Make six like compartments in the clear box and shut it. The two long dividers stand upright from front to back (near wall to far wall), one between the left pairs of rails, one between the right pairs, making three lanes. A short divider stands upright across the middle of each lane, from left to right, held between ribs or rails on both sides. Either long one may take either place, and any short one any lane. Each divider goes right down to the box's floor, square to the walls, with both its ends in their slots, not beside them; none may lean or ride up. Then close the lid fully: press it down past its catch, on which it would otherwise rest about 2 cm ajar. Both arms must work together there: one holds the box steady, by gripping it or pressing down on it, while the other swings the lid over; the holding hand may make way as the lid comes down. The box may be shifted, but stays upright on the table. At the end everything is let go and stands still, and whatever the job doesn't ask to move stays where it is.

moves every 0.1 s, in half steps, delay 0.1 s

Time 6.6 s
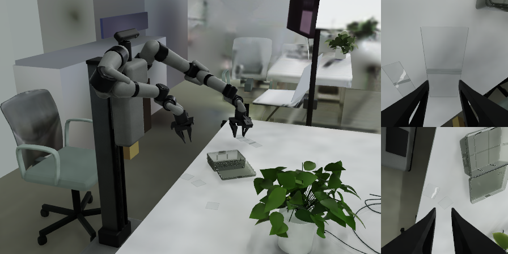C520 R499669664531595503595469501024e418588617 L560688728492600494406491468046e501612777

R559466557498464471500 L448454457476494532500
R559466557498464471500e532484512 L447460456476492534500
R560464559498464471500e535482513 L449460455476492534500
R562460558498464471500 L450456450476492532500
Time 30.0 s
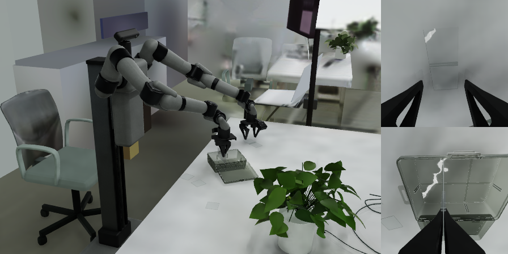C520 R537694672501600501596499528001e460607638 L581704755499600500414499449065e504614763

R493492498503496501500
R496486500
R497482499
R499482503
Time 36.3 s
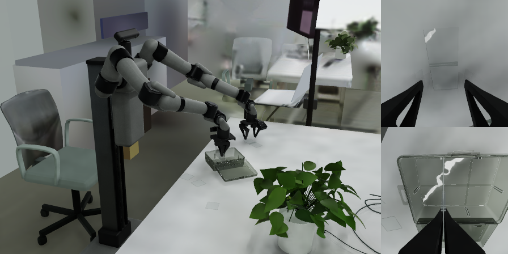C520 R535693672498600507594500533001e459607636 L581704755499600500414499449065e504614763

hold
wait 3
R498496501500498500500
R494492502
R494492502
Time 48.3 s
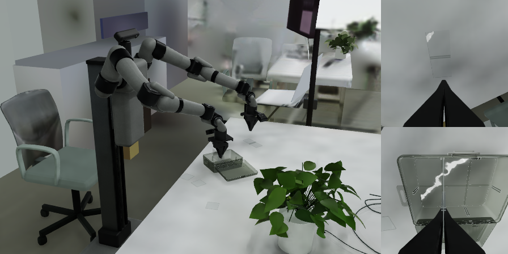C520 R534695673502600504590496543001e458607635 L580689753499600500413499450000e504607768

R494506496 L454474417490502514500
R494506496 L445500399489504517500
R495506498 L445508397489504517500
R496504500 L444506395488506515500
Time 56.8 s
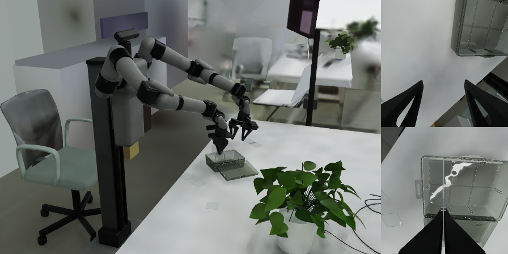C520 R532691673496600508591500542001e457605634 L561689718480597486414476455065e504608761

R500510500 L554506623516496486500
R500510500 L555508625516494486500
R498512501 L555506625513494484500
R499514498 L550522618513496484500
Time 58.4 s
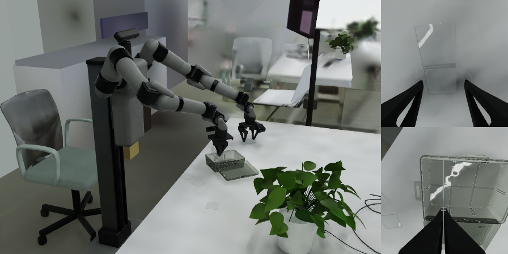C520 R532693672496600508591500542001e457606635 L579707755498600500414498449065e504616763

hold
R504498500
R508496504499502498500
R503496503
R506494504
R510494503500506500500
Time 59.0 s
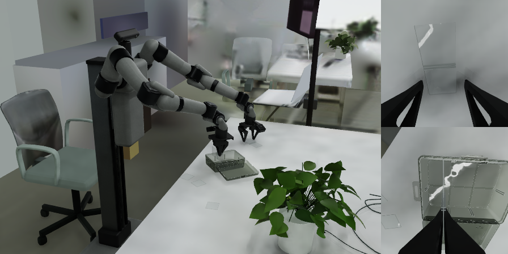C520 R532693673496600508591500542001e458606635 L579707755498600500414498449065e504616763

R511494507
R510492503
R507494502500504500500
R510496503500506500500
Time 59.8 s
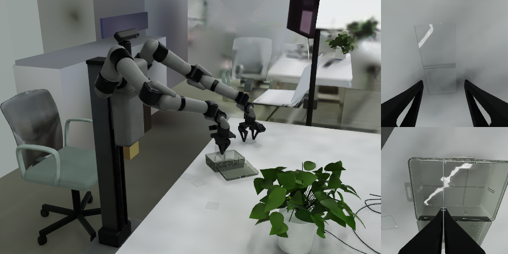C520 R535692674498600508592499539001e459607636 L579707755498600500414498449065e504616763

R499508498
R499506498
R499504498
R500504500
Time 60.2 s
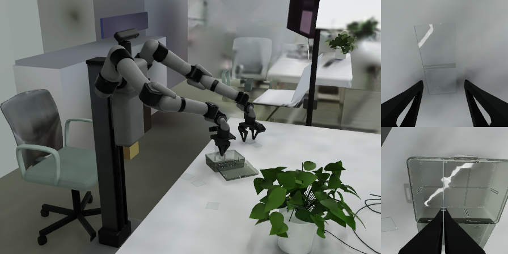C520 R535694674497600508592499539001e459608637 L579707755498600500414498449065e504616763

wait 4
R501502497
R501504497498504501500
R501504497
hold
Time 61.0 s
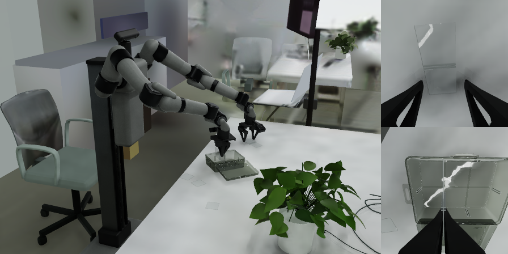C520 R535694674497600508593500538001e459608637 L579707755498600500414498449065e504616763

R499504498
R499506498
R500506500
R501506502
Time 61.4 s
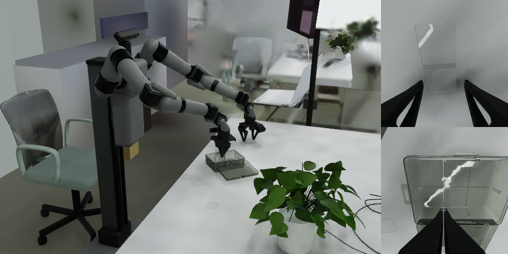C520 R535695674497600507593500537001e460609637 L579707755498600500414498449065e504616763

R501506502
R500506500
R500508500
R500510500
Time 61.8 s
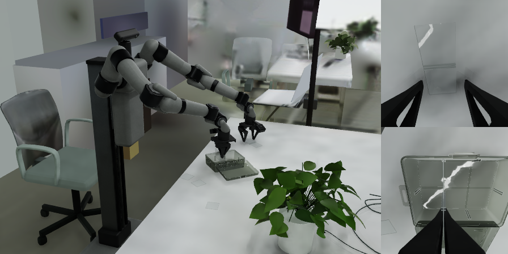C520 R536696674497600507593500537001e460610638 L579707755498600500414498449065e504616763

R500512500
R498510501
R498510501
R498510501
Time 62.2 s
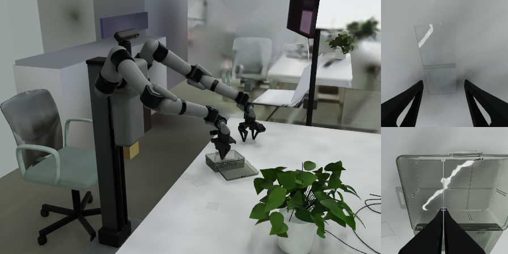C520 R536698674497600507593500537001e460611638 L579707755498600500414498449065e504616763

R498512501
R498510501
R499510503
R499510503
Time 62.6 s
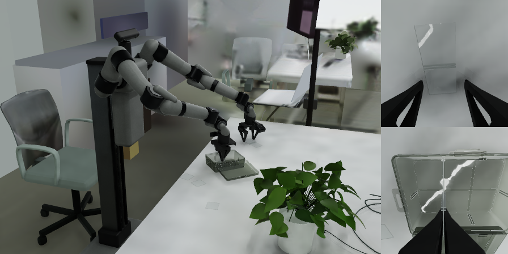C520 R536700674497600507593500536001e460612638 L579707755498600500414498449065e504616763

R499512503
R499510503
R496506501
R499504503
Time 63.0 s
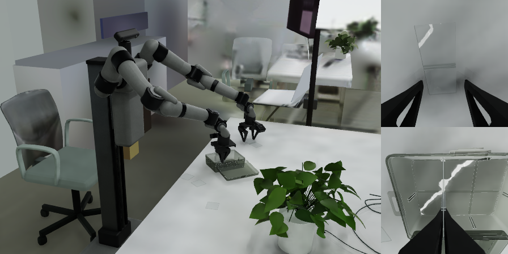C520 R536702674497600507593500536001e461613639 L579707755498600500414498449065e504616763

hold
hold
hold
hold
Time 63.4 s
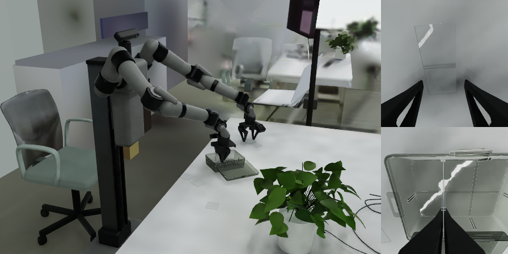C520 R536702674497600507593500537001e461613639 L579707755498600500414498449065e504616763

R498500501500498500524 L504498500499494498500
R500500500500498500524 L509496501499486496500
R500486500500500500517 L508502504500488496500
R500474500 L503510497
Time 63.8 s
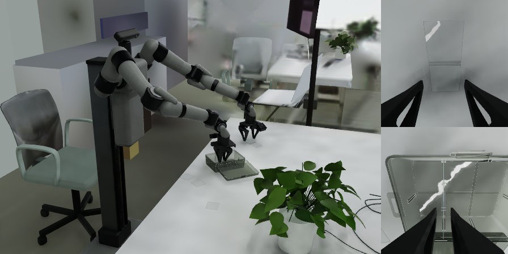C520 R535702674497600507593500538022e461612639 L580707757499600500417499445065e504616762

R499446498 L500508494
R500422496 L497506499
R498424488
R498434490
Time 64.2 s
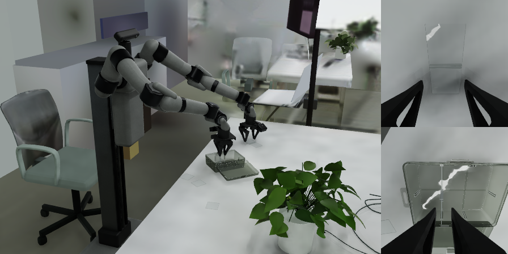C520 R536690676498600508592499539023e460607637 L581707756500600500417500444065e504616761

R497456492
R498470494
R496486495
R496492495
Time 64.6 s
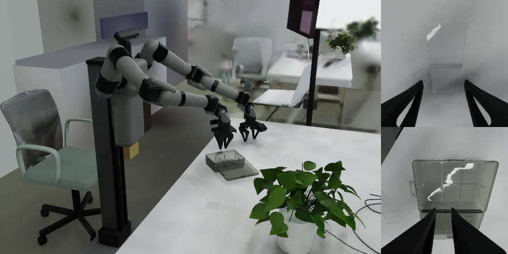C520 R536685675498600508592499538023e459603636 L581708756500600500417500444065e504616761

R496494495
R497494497
R497494497
R497494497
R499496496
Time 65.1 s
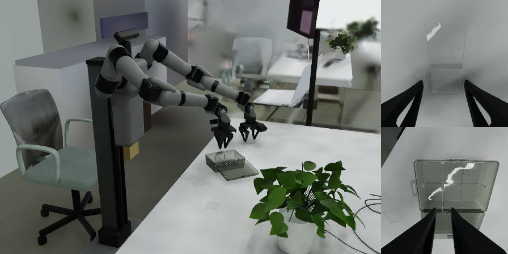C520 R536684675498600508592499538023e459603636 L581708756500600500417500444065e504616761

hold
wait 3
L500504500
L500506500
L500508500
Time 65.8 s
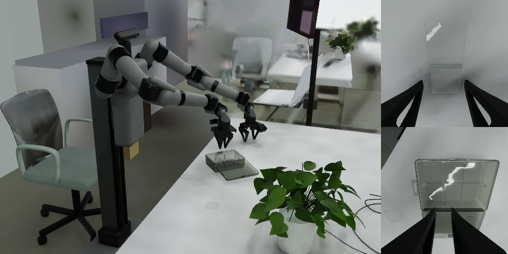C520 R536684675497600508593500538023e459603636 L580708757500600501417500444065e504616761

L503506497498500501500
L502506495
L499508492
L497506491
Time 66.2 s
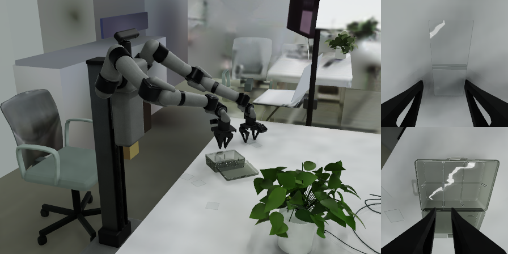C520 R536684675497600508593500538023e459603636 L581709757501600501417501444065e504617760

L498502494
L499500496
L499502496
L499502496
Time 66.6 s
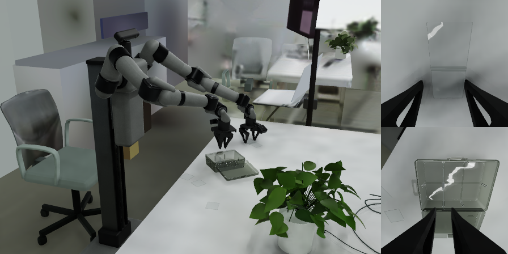C520 R536684675497600508593500538023e458603636 L581710757500600501417501444065e504618759

L499500496
hold
hold
L499500498498500501475
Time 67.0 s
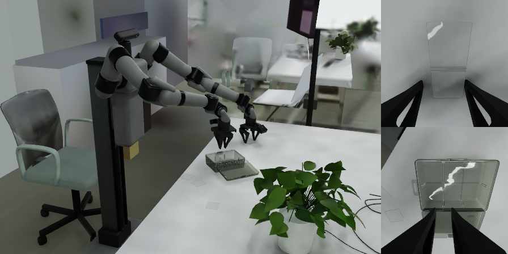C520 R536684675497600508593500538023e458603636 L581710757500600501417501444065e505618759

L499500498498500501475
L500500500500500500487
L500500500500500500493
L500500500500500500493
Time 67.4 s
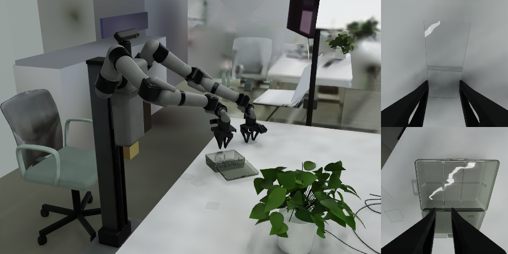C520 R536684675497600508593500538023e458603636 L581710757500600500417500444047e504618759

L500500500500500500493
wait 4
L500480500
L500458500
L503414501500498500490
L508376510
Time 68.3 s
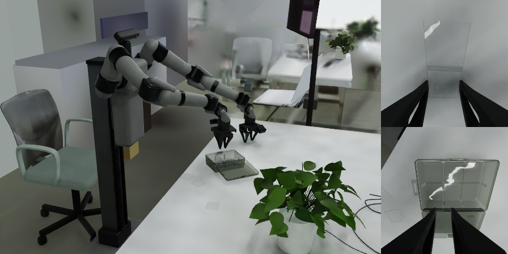C520 R536684675497600508593500538023e458603635 L578707753497600498417496445047e504614762

R495492508502498495500 L484382497493500505504
R489482517502496489500 L453410477484502514500
R481466530505494475500 L425450466480502522490
R472458538506492466500 L420466461479502525490
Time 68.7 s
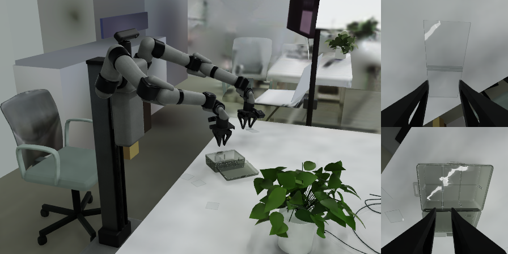C520 R534680679506599510591491540023e455600632 L570686747488599488416484448047e502602774

R466452540508490463500 L420470461479502523504
R469450537506492464500 L421468459479502523500
R471448536506492464500 L421468459479502525490
R470448541508490463500 L418470458479502525490
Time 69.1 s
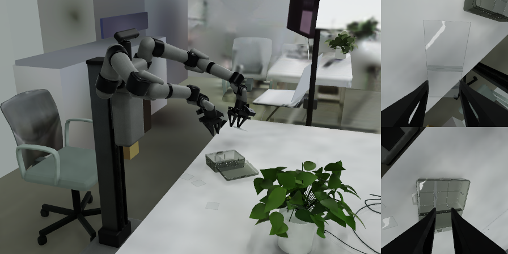C520 R527670688526595516584469544023e447594627 L555681738472593475420463454047e499599781

R470448541507490461500 L418470456479504525504
R468450542507492461500 L418472456479504525500
R469450543508490463500 L416474458479502525490
R470450545508490463500 L416474457479502525490
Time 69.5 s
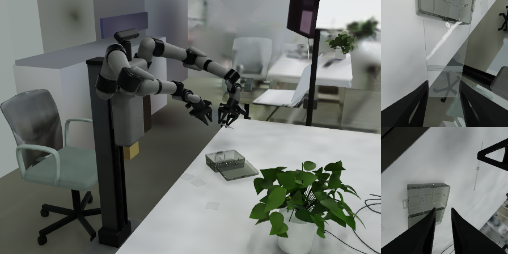C520 R520658698551582525568443547023e440590624 L535674726453579460428440466047e497597786

R497482537505494473500 L430480466482502521504
R518516536504496482500 L444482470485502516500
R530528523503498490500 L465486481491500510500
R515532522 L479492491496500506490
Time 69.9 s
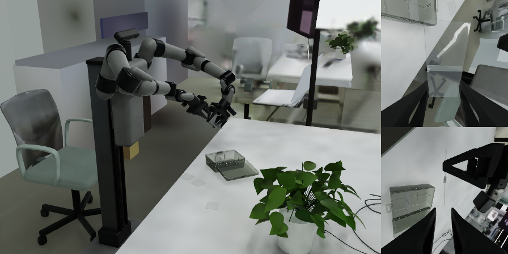C520 R521657704562573528558433547023e440591624 L522670718442566453436427475047e495598789

R510516511 L496496500
R505506507e508496505 L501498502500498500504
R502502506e506494504
R501502504
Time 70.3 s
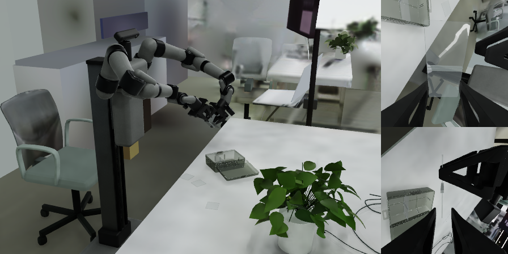C520 R522659705562573529558433547023e442593625 L521670718441565452437426476047e495598789

R500504504 L503500503502500499490
R500504504 L503500503
R501504502 L503500501501500497504
hold
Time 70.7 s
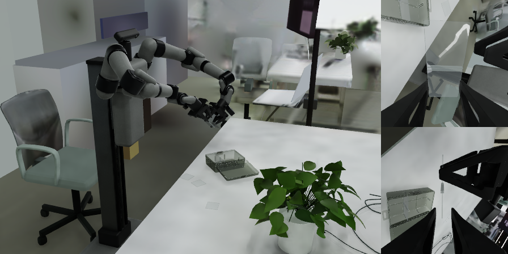C520 R522659705562573529558433547023e442593625 L521670718441565452437426476047e495598789

hold
L501500502500500500490
hold
L501500502500500500504
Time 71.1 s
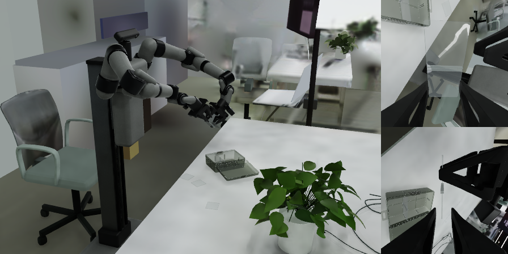C520 R523659705562573529557433547023e443593625 L521670718442566452437426475047e495598789

hold
hold
R503506503 L500500500500500500490
R506510504 L500500500500500500504
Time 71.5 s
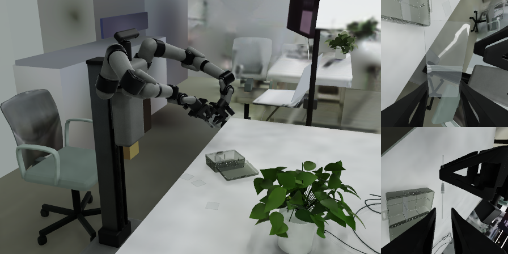C520 R523660705562573529557433547023e443593626 L521670718442566452437426475047e495598789

R512518508
R517526511
R517526511 L500500500500500500490
R517522511
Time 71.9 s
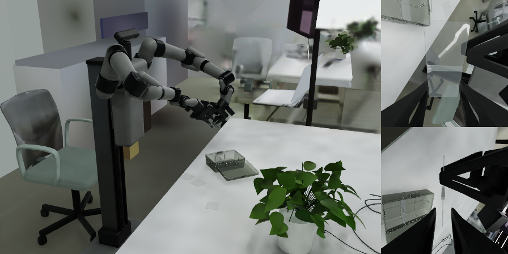C520 R526664707562573529557433547023e446596627 L521670718442566452437426475047e495598789

R513512506 L500500500500500500504
R508506504
R505500502
R504498500
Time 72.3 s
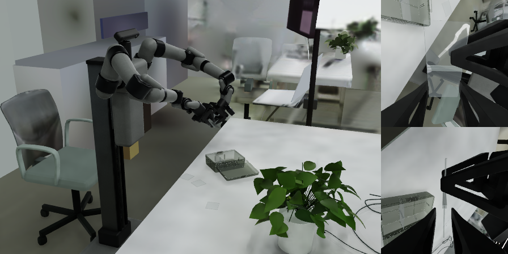C520 R527666708561573529557433547023e448598628 L521670718442566452437426475047e495598789

R504498500
hold
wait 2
R501500497500500500477
R502500499500500500477
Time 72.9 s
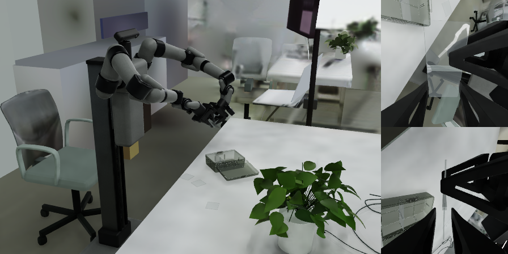C520 R527666708561573529557433547011e448598628 L521670718442566452437426475047e495598789

R501498497499500498490
hold
hold
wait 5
L500500500500500500519
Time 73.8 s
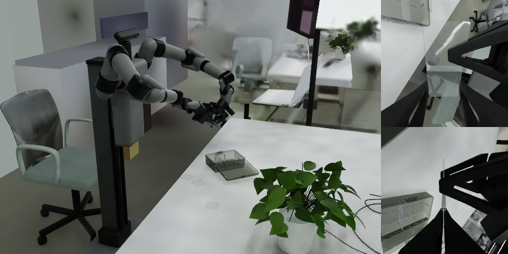C520 R527666708562573529557433548001e448598628 L521670718442566452437426475047e495598789

L500500500500500500519
L500500500500500500513
hold
hold
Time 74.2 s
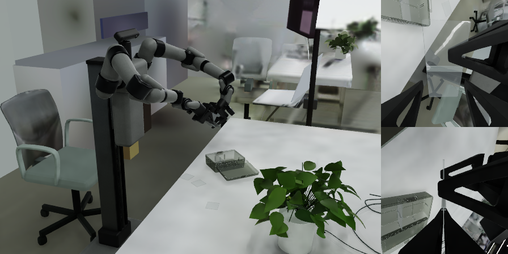C520 R527666708562573529556432548001e448598628 L521670718442566452437426475065e495598789

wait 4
L512486510
L525472521
L538456527499508485500
L539448526497518474500
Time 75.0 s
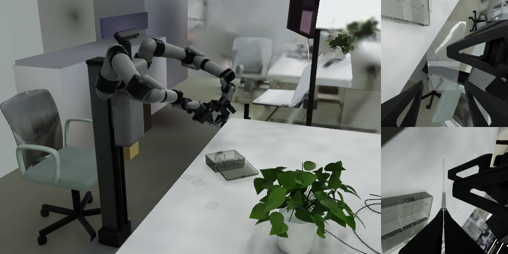C520 R527666708562573529556432548001e448598628 L524666721442566452436427476065e495596790

R507504491498504507500 L520462508492528462500
R515506482495506515500 L502482493492534454500
R530512459491508529500 L493496488492534454500
R538512448488510536500 L497496491492534454500
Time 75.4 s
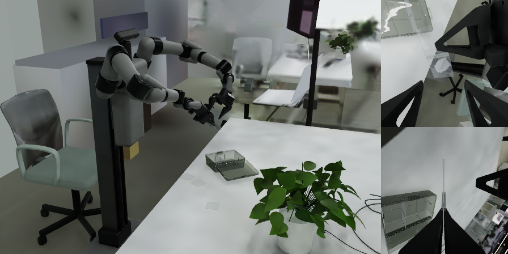C520 R530668704555580526565440547001e449598629 L527660720455579459414450499065e490588794

R544512439487514539500 L499494492493532452500
R539514445487512541500 L498492490493532452500
R538514448487510541500 L498492488493534452500
R540512447487510541500 L498492490493534452500
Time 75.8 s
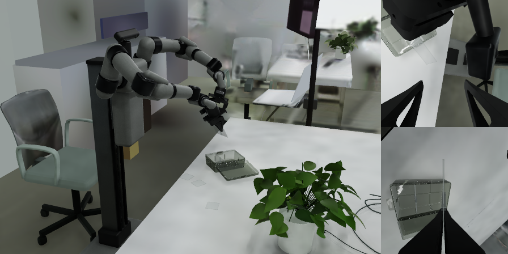C520 R538671691532594513583466544001e455596633 L527659718475589463404483523065e485585799

R539510449487512541500 L498492488492534454500
R538510454487512541500 L498492488492534454500
R529524468491508533500 L498490488492532454500
R523536481495504525500 L495490487492532454500
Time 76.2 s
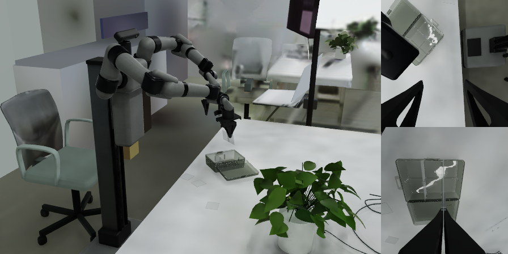C520 R546673680509600503592490538001e462598640 L527657715493592461411512544065e480582803

R505552496497500516500 L498492488494528460500
R497554503500500506500 L497494491494524466500
R496536508 L497494492495518476500
R500524504 L497498497497510486500
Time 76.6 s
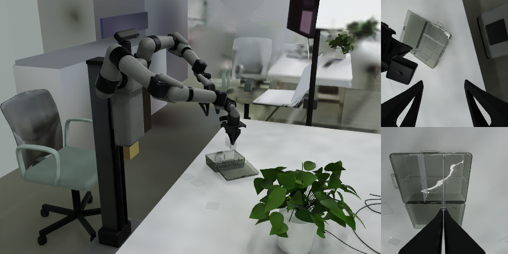C520 R548682678500600502593499537001e467602645 L526656713511589456429538559065e476580805

R500512500 L499500498498504494500
R498508501
R499504503
R499504503
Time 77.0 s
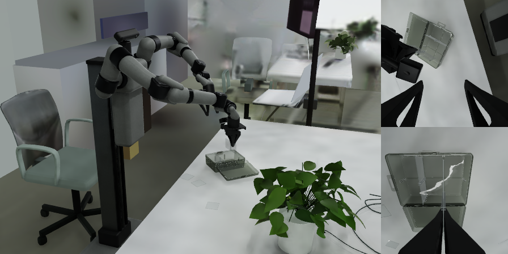C520 R548683678500600502593499537001e467604646 L526655712513588455431540560065e475580806

R499504503
R499504503
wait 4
R499502503
R500506504498498501500
R498508505
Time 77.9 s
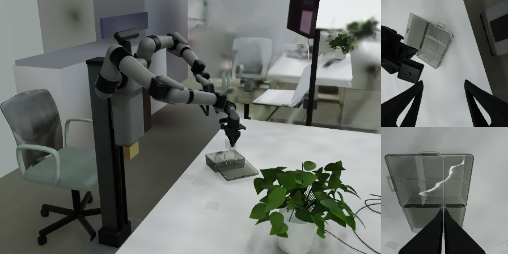C520 R548684678500600501593500537001e467604646 L526655712513588455431540560065e475580806

R498508505
R499508503
R501510502
R500510500
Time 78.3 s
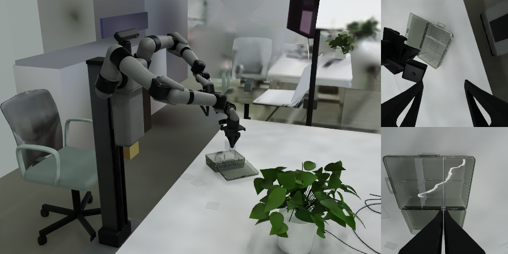C520 R548686679500600501593500538001e467605647 L526655712513588455431540560065e475580806

R497512499
R500512500
R500512500
R500506500
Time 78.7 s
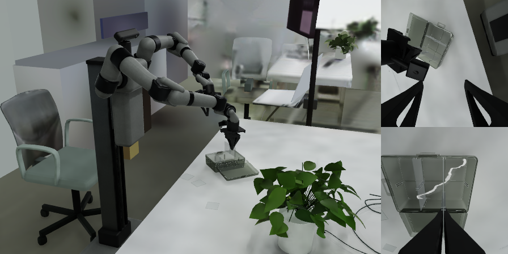C520 R547688679500600501593500538001e468606647 L526655712513588455431540560065e475580806

R499504503
R499506503
R498508505
R498508505
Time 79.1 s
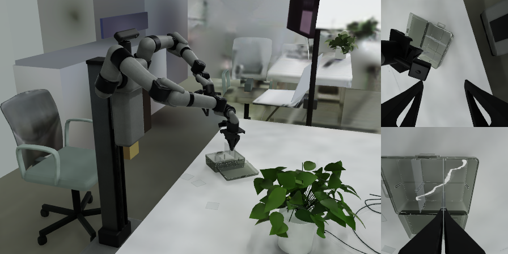C520 R547689679500600501592500538001e468606647 L526655712513588455431540560065e475580806

R499508503
R500508500
R501510497
R501510497505500502500
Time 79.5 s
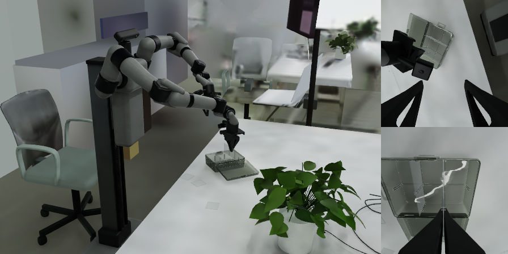C520 R547691680500600501592500538001e468608648 L526655712513588455431540560065e475580806

R501508497507500502500
R503506497507502502500
R505504496508502504500
R505506496508502504500
